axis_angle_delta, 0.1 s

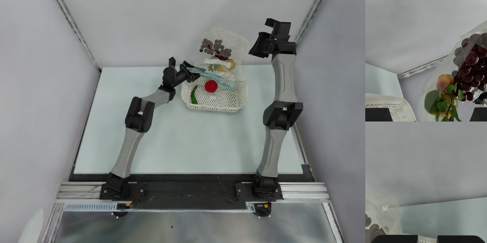R 593 -300 271, 81 26 -53, 5 -92 -39, 0. L 575 -78 167, 56 -82 12, -35 -11 93, 29. Camera -177 1 955, 50 3 -87, 0 -100 -3

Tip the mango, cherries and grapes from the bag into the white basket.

right position: 0.4 -0.7 -0.4; rotation: -0.41 -0.88 0.23 0.7
left position: 1.0 -0.9 -0.1; rotation: 0.03 -0.82 0.57 4.4; gripper: 0.0
